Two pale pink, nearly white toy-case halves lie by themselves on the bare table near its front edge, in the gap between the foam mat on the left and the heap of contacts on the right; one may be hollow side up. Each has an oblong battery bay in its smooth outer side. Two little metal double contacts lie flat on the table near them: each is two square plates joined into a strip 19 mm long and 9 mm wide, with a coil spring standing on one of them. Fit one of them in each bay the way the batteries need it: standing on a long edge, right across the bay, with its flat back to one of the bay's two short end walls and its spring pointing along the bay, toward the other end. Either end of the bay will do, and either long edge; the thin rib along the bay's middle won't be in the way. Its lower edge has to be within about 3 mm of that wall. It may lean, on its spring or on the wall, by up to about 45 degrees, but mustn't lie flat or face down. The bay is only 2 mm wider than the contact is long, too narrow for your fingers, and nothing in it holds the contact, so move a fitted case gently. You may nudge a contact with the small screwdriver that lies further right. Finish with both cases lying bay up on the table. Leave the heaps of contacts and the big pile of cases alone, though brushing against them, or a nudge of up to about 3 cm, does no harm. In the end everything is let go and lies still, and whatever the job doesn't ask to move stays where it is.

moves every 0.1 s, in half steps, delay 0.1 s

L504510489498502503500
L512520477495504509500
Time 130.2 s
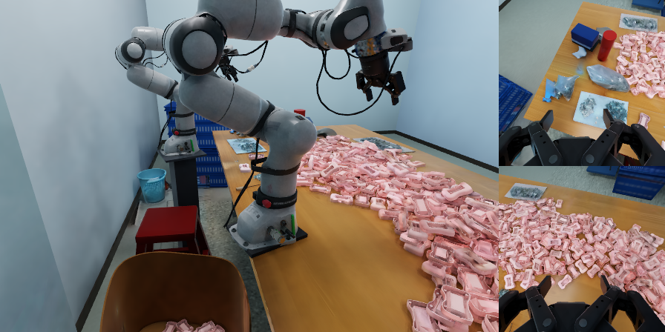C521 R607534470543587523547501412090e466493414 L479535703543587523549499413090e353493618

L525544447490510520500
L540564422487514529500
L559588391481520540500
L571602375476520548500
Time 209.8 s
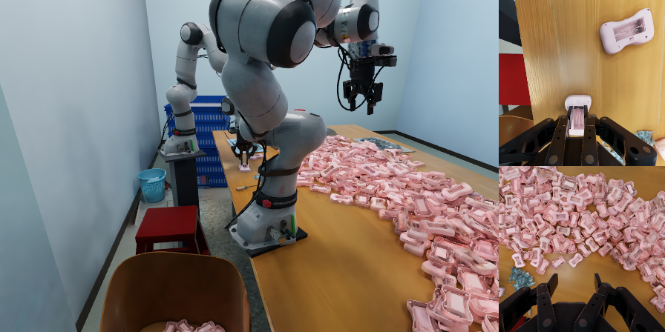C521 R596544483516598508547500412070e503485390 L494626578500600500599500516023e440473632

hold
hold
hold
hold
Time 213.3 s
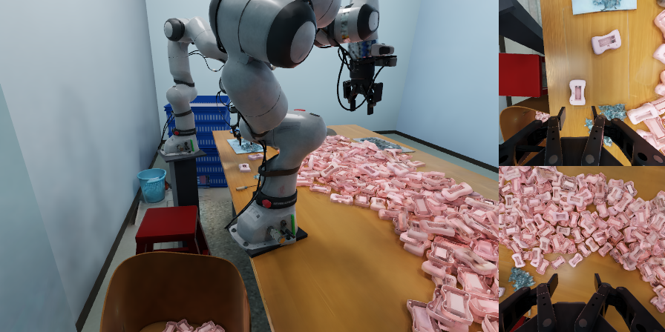C521 R596544483516598508547500412070e503485390 L496599573501600503598499518050e420466635

L495496497495504504500
L498496499
L500496500
L501496503
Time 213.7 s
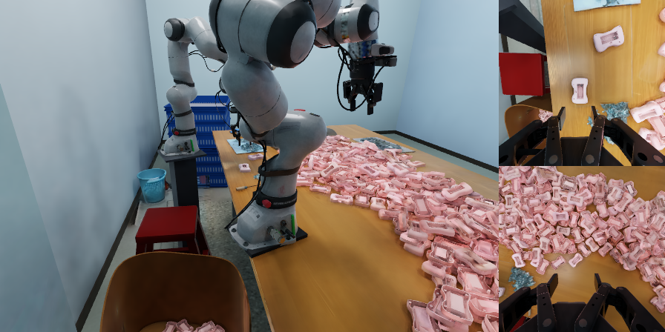C521 R596544483516598508547500412070e503485390 L495599572499600500599501516050e420466635

L500496500
hold
hold
hold
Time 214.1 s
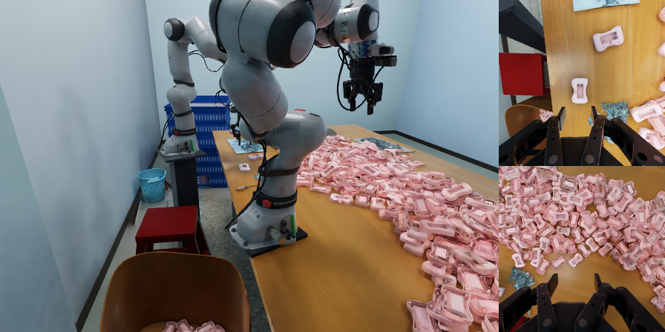C521 R596544483516598508547500412070e503485390 L495599572499600500599501516050e420466635

hold
hold
hold
hold
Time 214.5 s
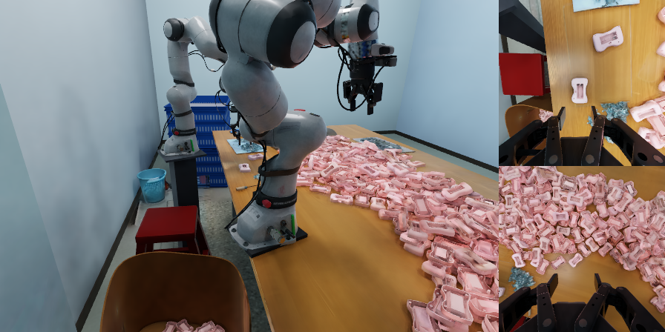C521 R596544483516598508547500412070e503485390 L495599572499600500599501516050e420466635

hold
hold
hold
hold
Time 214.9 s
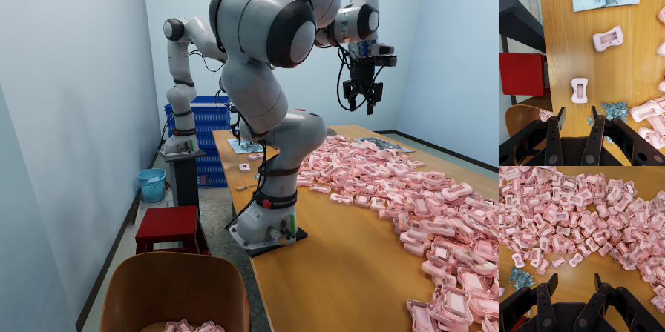C521 R596544483516598508547500412070e503485390 L495599572499600500599501516050e420466635

hold
hold
hold
hold
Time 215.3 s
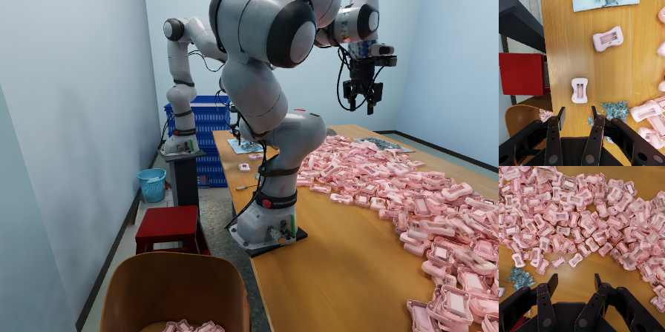C521 R596544483516598508547500412070e503485390 L495599572499600500599501516050e420466635

done
